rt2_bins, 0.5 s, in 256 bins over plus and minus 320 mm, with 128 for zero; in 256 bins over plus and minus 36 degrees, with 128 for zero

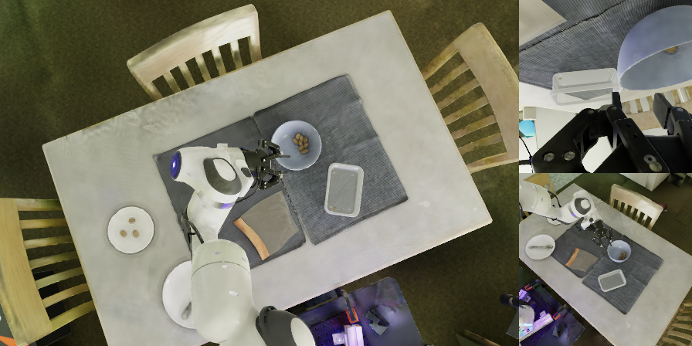R 605 -106 119, -20 -76 -62, 90 -39 18, 40. Camera 451 32 1294, 13 -5 -99, -38 -93 0

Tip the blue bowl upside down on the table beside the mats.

0 128 128 128 128 127 129 139
